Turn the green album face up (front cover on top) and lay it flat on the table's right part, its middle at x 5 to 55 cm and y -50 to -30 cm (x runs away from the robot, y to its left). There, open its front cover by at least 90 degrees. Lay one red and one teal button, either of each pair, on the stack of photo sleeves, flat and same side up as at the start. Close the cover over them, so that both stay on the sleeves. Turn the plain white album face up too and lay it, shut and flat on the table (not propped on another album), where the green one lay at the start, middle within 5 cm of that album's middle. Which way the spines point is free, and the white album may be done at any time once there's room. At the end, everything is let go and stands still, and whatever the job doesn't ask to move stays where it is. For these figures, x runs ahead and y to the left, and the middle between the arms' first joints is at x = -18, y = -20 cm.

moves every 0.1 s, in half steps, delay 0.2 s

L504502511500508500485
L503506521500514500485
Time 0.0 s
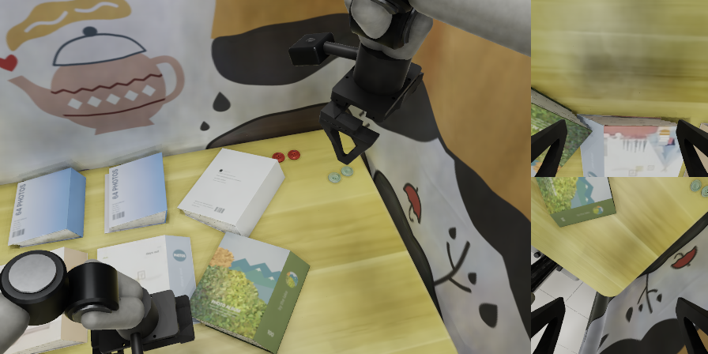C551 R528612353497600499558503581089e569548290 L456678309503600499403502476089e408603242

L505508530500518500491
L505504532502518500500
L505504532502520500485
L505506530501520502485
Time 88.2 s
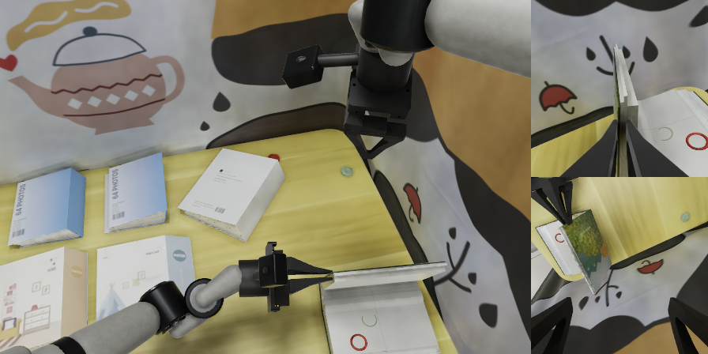C551 R531610356504600507521492597077e572544282 L524668332600506506504536407007e427626272

R495484513500508508505 L503502486512502501500
R498478518500510508500 L504502484514502501500
R498478518500510508500 L504502484514502501500e496510489
R498480518500510508500 L504502484512502501500e496512489
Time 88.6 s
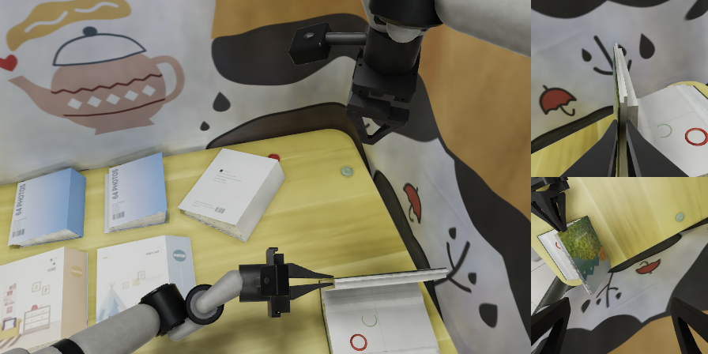C551 R532606359500600508527493596080e572544282 L524668331600507506503542409007e427627271

R498480518500510508500 L504504484512502501500
R498488510499508506500 L503502488508502502500
R496486509501506506505 L503502488508502502500
R495482513500508508505 L501504488512502503500
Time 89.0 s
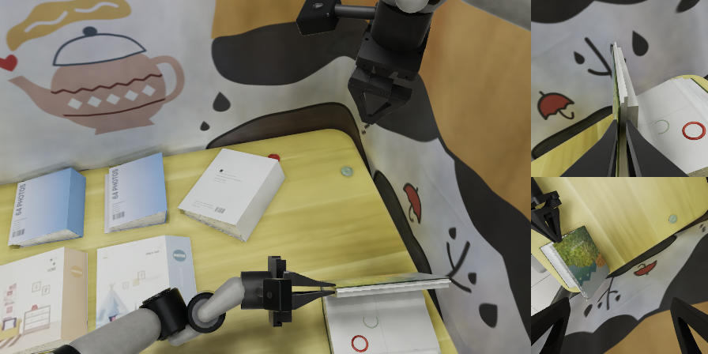C551 R532602362496600508534493594081e571544283 L525670328600508506501549413007e427628270

R498478518500510510500 L501506486514502501500
R498480518500510508500 L501506486512502501500
R496480518500510508500 L503504486512502501500
R496478518500510508500 L503504486514502503500
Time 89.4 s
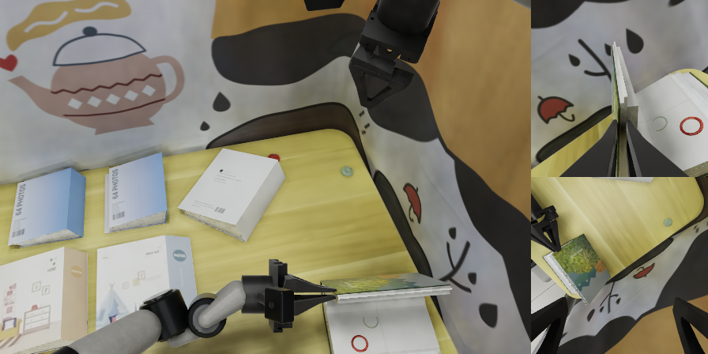C551 R532598366491599510540495591084e570545284 L525671327599509505499556417007e427628270

R497486512501506506500 L503502488508502502500
R497488512501506506505 L500504490508502502500
R496484516501510506505 L500506490512500503500
R500478518500512508500 L501508486514500503500
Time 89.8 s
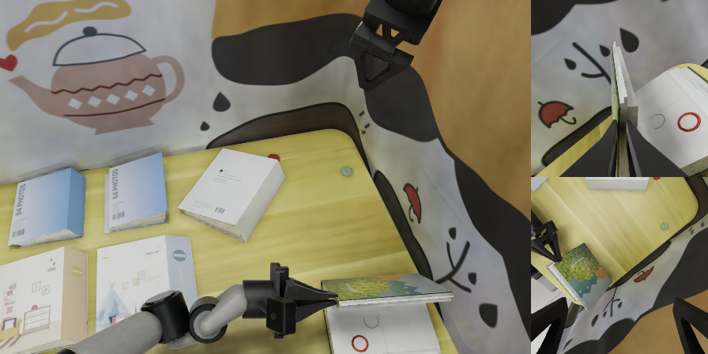C551 R532594368487599511546496589085e568545286 L526672325599511505498562421007e426629269

R496478518500510508500 L503506488512502503500
R497478520501510506500 L502506490512502503500
R499478520501510506500 L502508490514502503500
R497488512501504504500 L502504492508500500500
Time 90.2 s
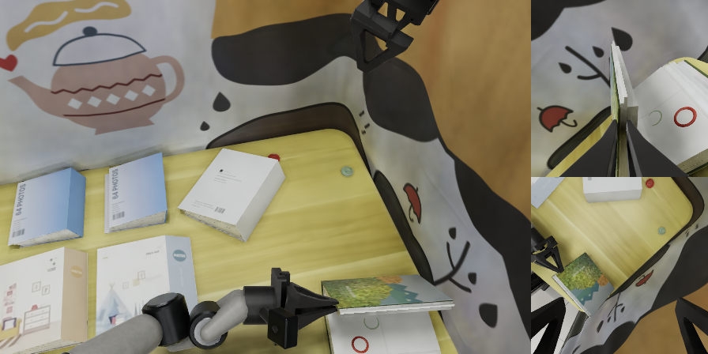C551 R532590372482598512553499585088e566545287 L526673323599513505495568427007e426629268

R497496505 L503510488516502504500
L504518482525502506500
L504518482523502508500
L502522484522502509500
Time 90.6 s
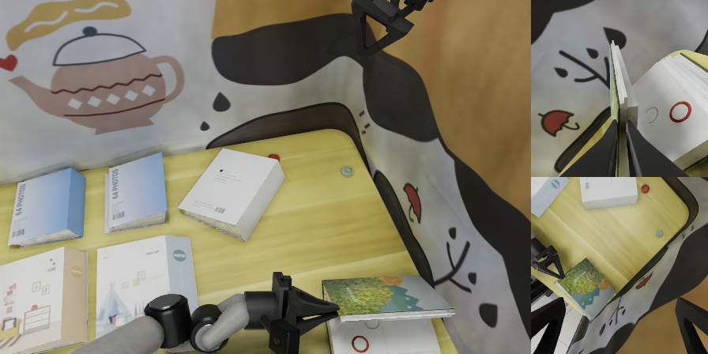C551 R532588374480597513555500583088e565545288 L526675321599514506493576435007e426630267

L502524484526504512500
L501522486520504511500
L501524488521506515500
L503528488525506523500e495504488
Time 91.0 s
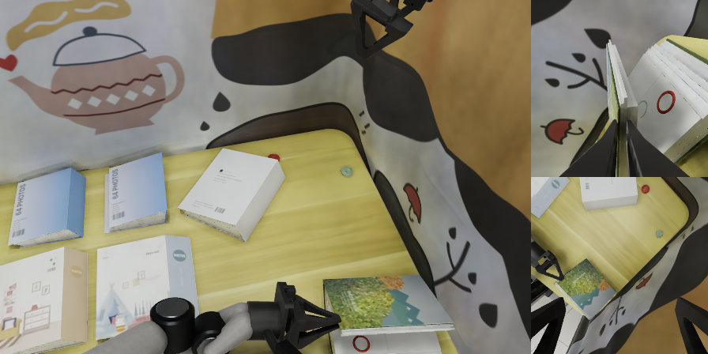C551 R532588374480597513555500583088e565545288 L527679318598520506486585449007e425631266

L502518492517504514500e496504491
L500522490517504516500
L500528490524506522500
L499518494517504516500
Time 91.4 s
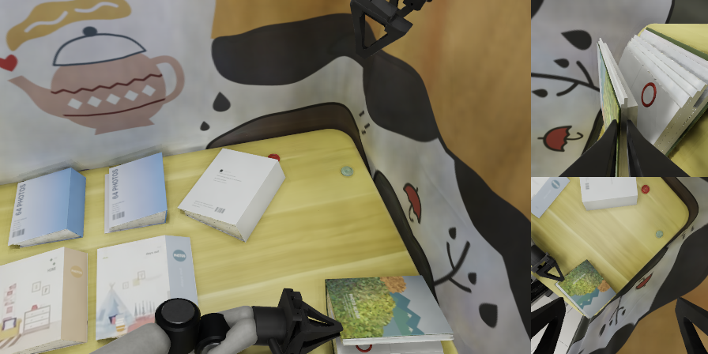C551 R532588374480597513555500583088e564545288 L527683317595529507475589462008e425632265

L500518492515504516500
L499522494520502521500
L499522494518502519500
L499520496517502516500
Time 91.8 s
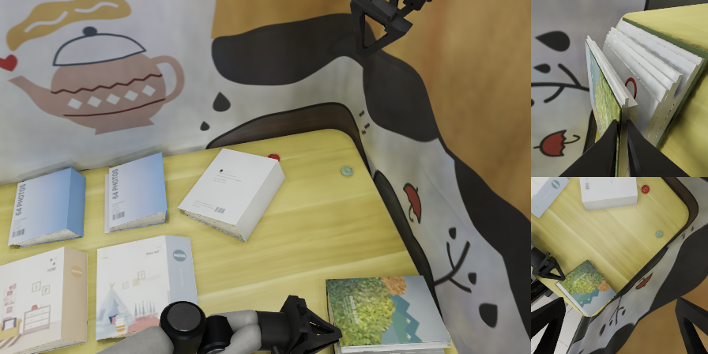C551 R532588374480597513555500583088e564545288 L528687316591540509464590474008e424631264

L497520497516502518500
L499518496516502518500
L498514500513502513500
L496506499507500506519
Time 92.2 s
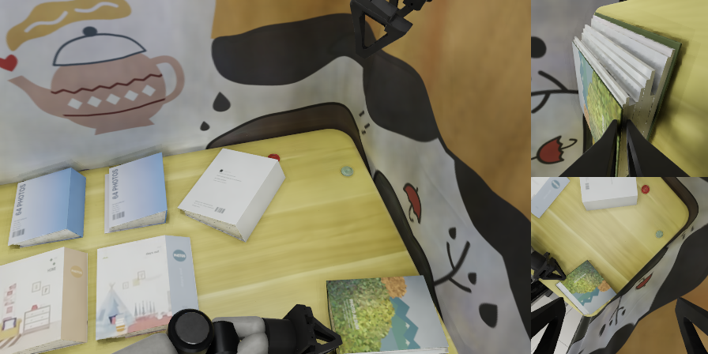C551 R532588374480597513555500583088e564545288 L528691315586549513453587485005e424631263

L492502500501500502519
L488500499501500502513
L486498497
L486498497
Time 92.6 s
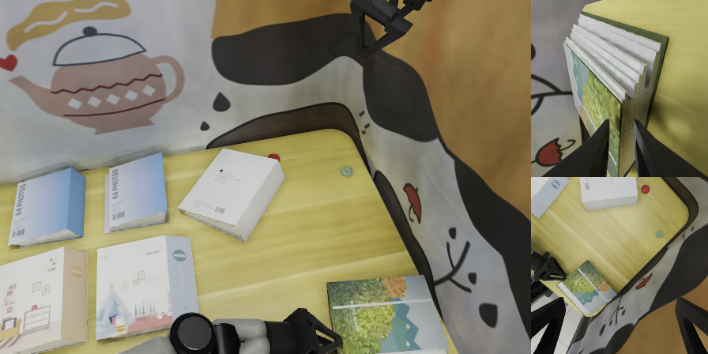C551 R532588374480597513555500583088e564545288 L527692315584552515450586489020e423630263

L489498495
L491498496501500502500
L491498496
L491498496
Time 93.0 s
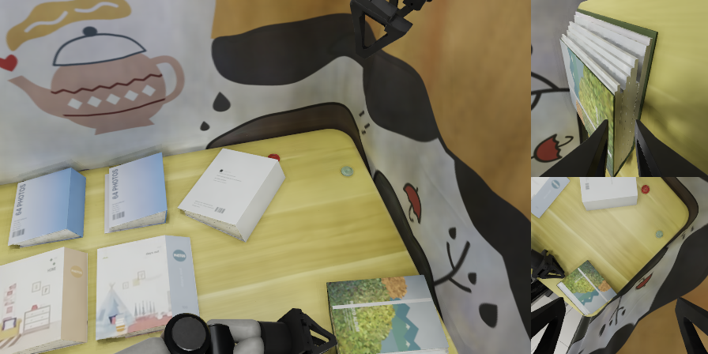C551 R532588374480597513555500583088e564545288 L525693315584552515449585489021e422629262

L488500497503500503500
L489498495
L491496496
L488498499
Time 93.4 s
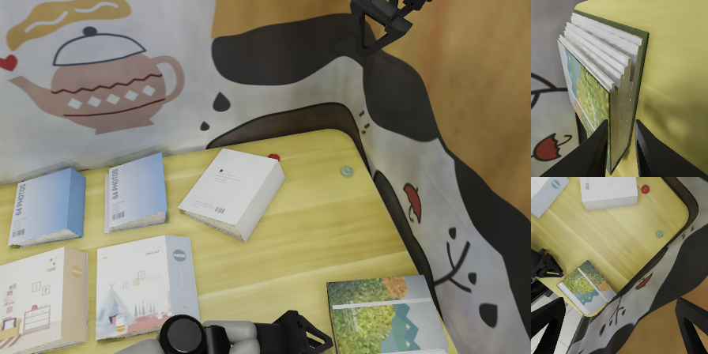C551 R532588374480597513555500583088e564545288 L523693314583554516448584489021e421628261

L488498499
L494498499
hold
L500496498
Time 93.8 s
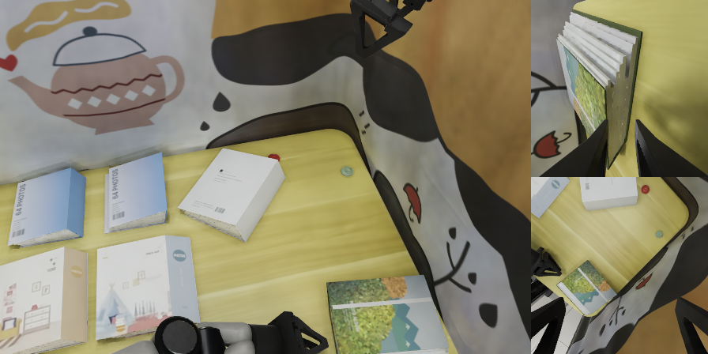C551 R532588374480597513555500583088e564545288 L521693314583554516447584489021e421627260

hold
hold
hold
hold
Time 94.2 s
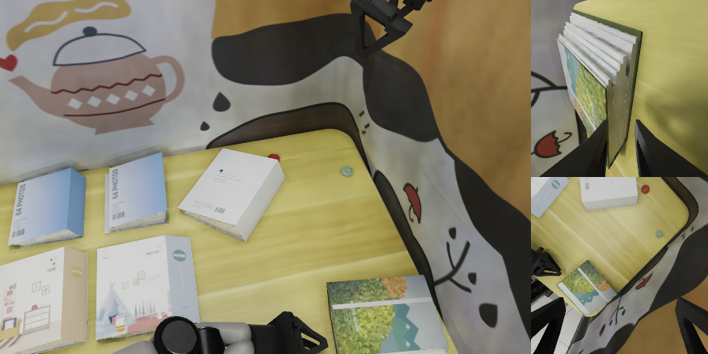C551 R532588374480597513555500583088e564545288 L521692314583554516447584490021e421626260

L495496511498498501500
L491494522496494501500
L487494530496492501500
L486496532496490501500
L484498531494490501500
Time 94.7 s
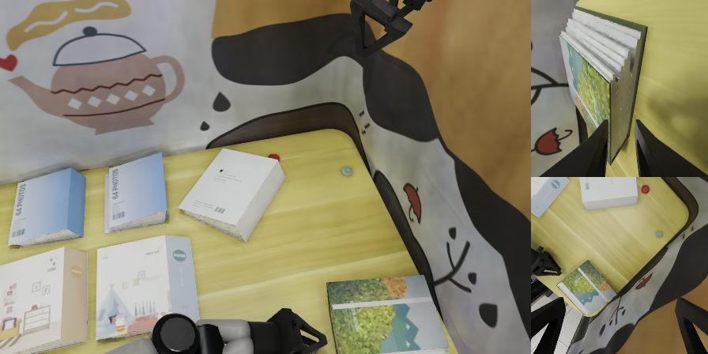C551 R532588374480597513555500583088e564545288 L520691315583554517448584488021e420626261

L484498531494490501500
L484498533494490501500
L489496530494490501500
L491496531494490501495
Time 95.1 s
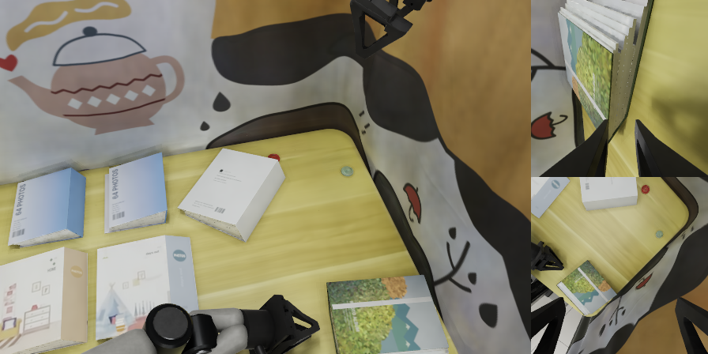C551 R532588374480597513555500583088e564545288 L518690321582554520449584482021e420625261

L488496532494490501495
L485494536496490501494
L485494536496490501500
L486496534494490501500
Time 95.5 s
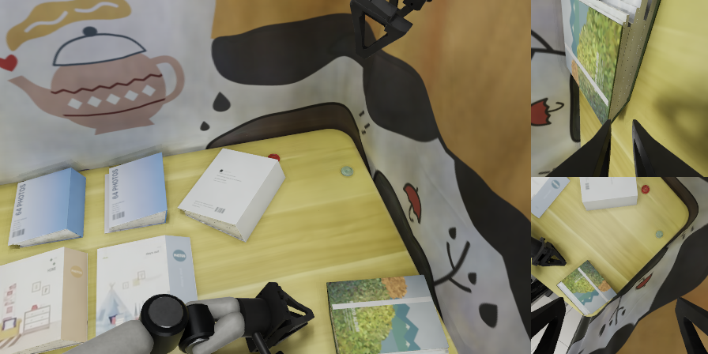C551 R532588374480597513555500583088e564545288 L516689325581555522450583476016e420624262

L486496534494488501500
L486496534494488501500
L488496532496490501500
L486496534496490501500
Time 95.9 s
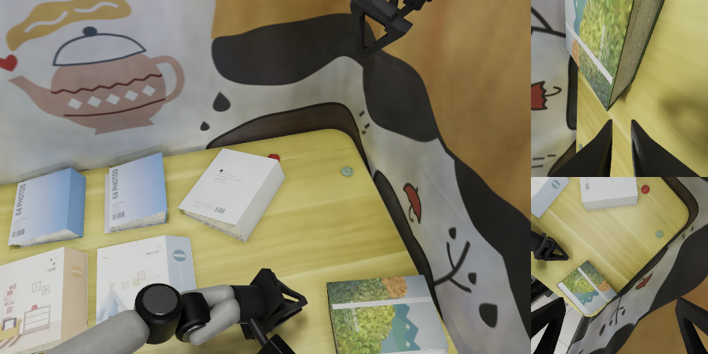C551 R532588374480597513555500583088e564545288 L514688331579556525451582471015e420624263

L485494536494490499500
L485494538494488499500
L488494534494488501500
L488496532494490501500
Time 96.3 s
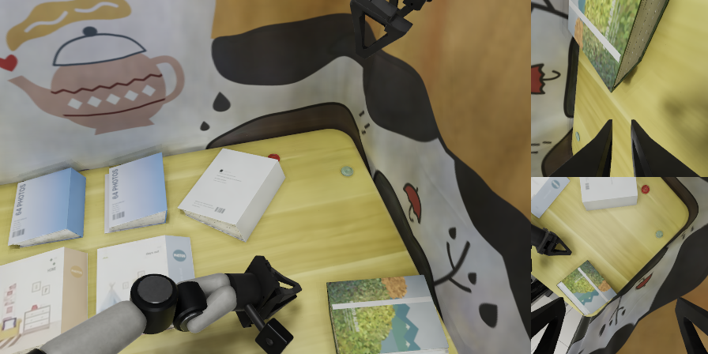C551 R532588374480597513555500583088e564545288 L511687336578556528454582465015e421623264

L485496536496490501500
L483494535496488501500
L489494530494490499500
L486496532494490501495
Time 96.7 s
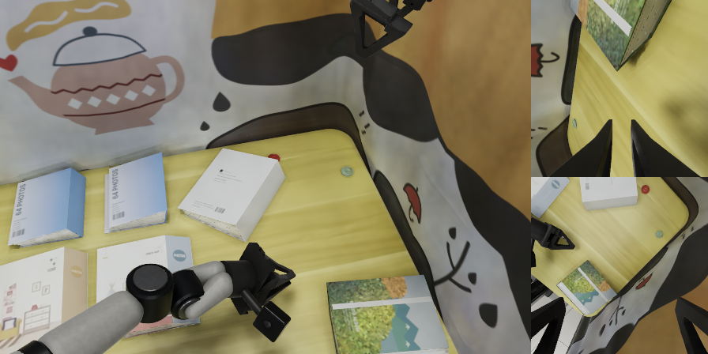C551 R532588374480597513555500583088e564545288 L509686342576557531456580460015e421623266

L486496534494490501495
L486494534494488499500e503510503
L483494535494488499500e503510503
L486498532492488498500
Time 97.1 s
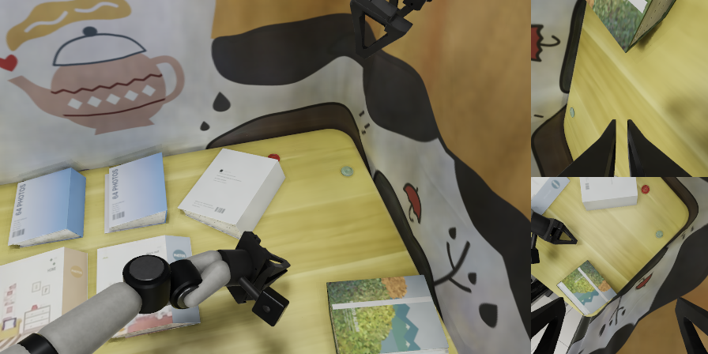C551 R532588374480597513555500583088e564545288 L507684347574558533458579455009e422623267

L490502526492488500500
L487502528492488500500
L485498527494490499500
L485498529494488499500
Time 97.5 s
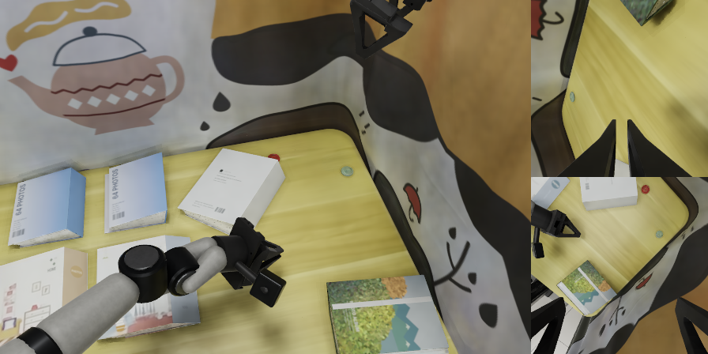C551 R532588374480597513555500583088e564545288 L504683352572559536462577450009e422624268

L484498531492488500500
L484496533492488500500
L481494535494486499500
L482496531494486499500
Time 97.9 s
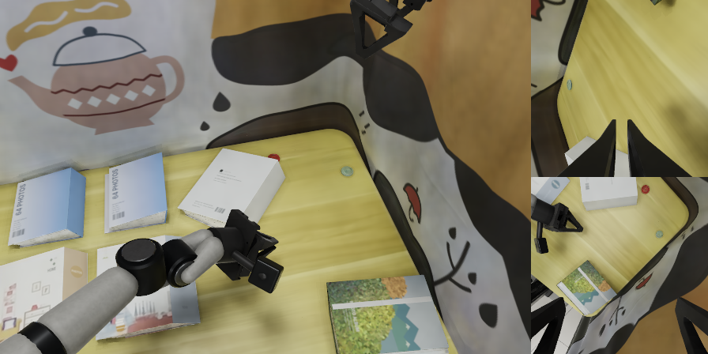C551 R532588374480597513555500583088e564545288 L502683357570561538465575444009e423624269

L482500531492488500500
L482498533492488500500
L488496524496492499500
L489498522496492499500
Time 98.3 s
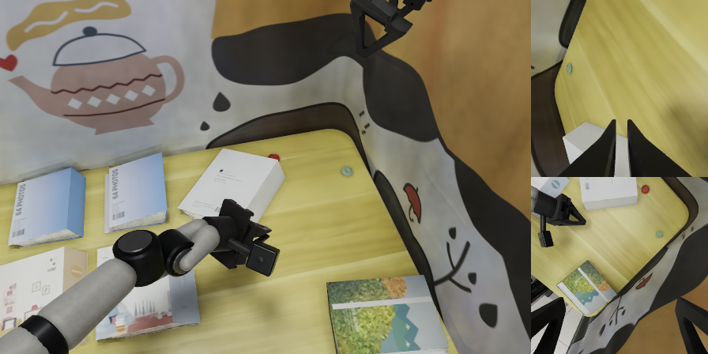C551 R532588374480597513555500583088e564545288 L499682363567562541470573439009e424624270

L484500525492488498500
L480498530490484498500
L482498531492486498500
L482500531492488500500
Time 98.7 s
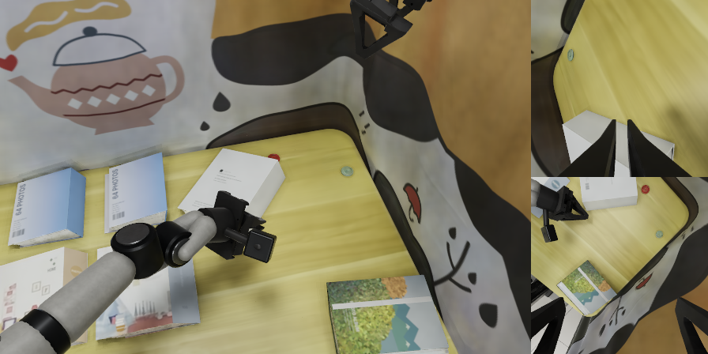C551 R532588374480597513555500583088e564545288 L496682367564563543474571435009e425624272

L480500530492486500500
L486496523494490499500
L485498521494490499500
L482502524492486498500
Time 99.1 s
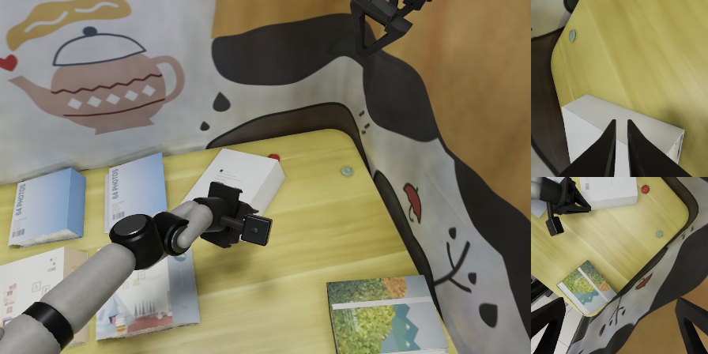C551 R532588374480597513555500583088e564545288 L493681372561565546479568430009e426624273

L478502530490484498500
L479500528490486498500
L479500528492486498500
L482500524492486498500
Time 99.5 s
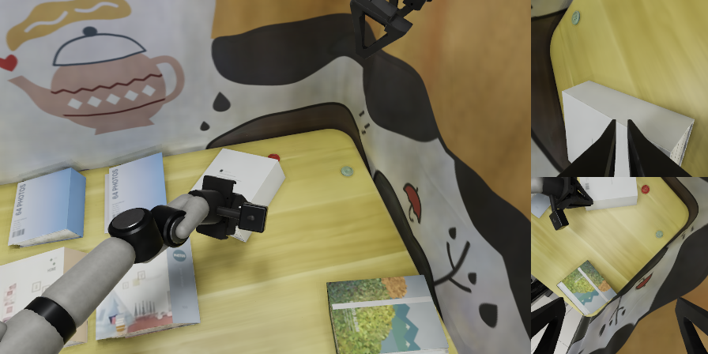C551 R532588374480597513555500583088e564545288 L490682376558567547485565426009e427624275

L482502522490486498495
L480502524490486498495
L475502527492484500500
L477504525490484500500
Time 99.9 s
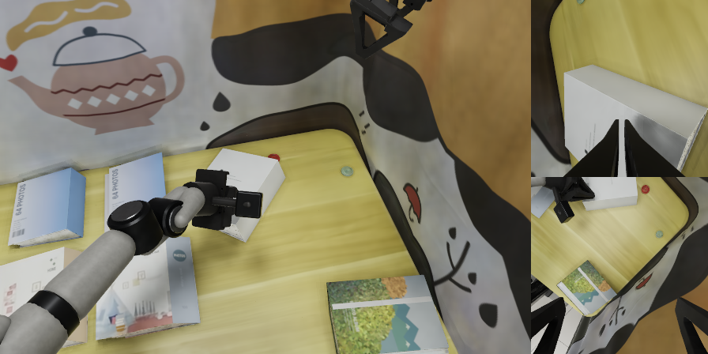C551 R532588374480597513555500583088e564545288 L486682380554569549492562422002e428625276

L480504524490486498500e510510509
L485502519493488496500e509512506
L484506517492488498500
L481518512488486497500
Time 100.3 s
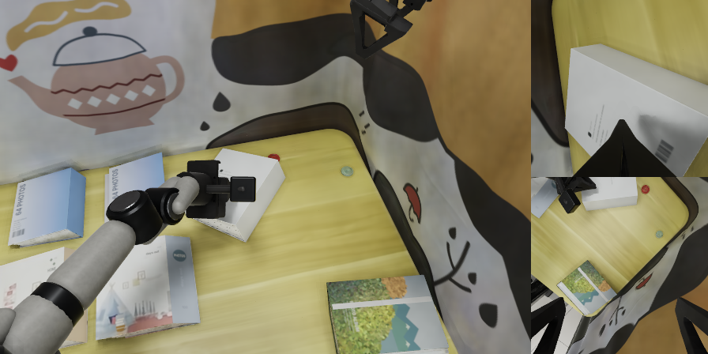C551 R532588374480597513555500583088e564545288 L482681386549571551499559419000e429625278

L478516515488484497500
L477510519490484498500
L479510520490484498500
L487508511493490496500
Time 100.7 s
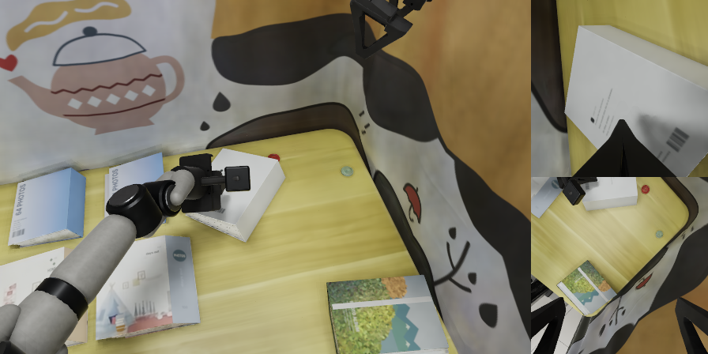C551 R532588374480597513555500583088e564545288 L478683389544573551506555416000e431625280

L487504511493490496500
L482506514490486498500
L477508519488482497500
L478506522491484496500
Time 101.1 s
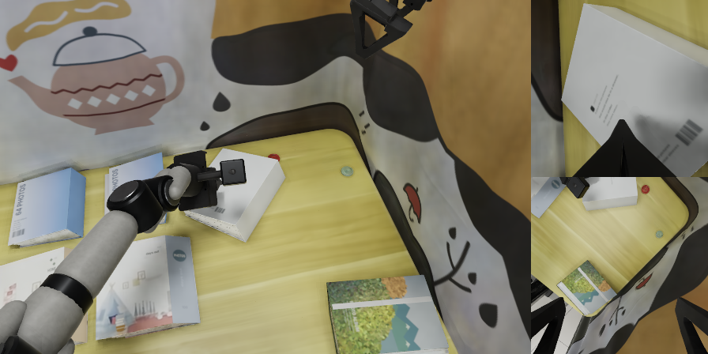C551 R532588374480597513555500583088e564545288 L474685391541576551513551415000e433626281

L481506520491484496500
L479508518488484497500
L484506517490486498500
L483504519492486498500
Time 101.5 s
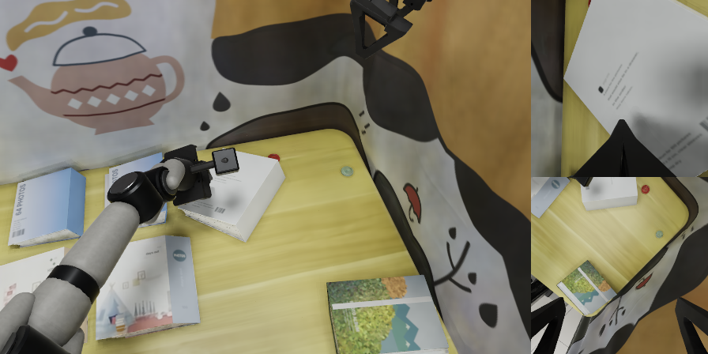C551 R532588374480597513555500583088e564545288 L469686395536578551523546414000e435626284

L484504517492488498500
L485506513492488498500
L485504513492488498500
L489504510494492499500
